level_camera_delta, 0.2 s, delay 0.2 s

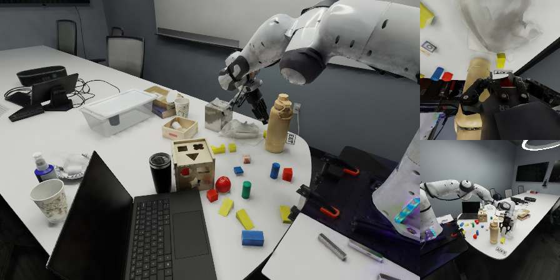R 283 509 989, 53 82 -22, 38 0 93, 50. Camera 609, 1 54 84, 100 -2 0

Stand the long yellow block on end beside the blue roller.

R524533504501492502501
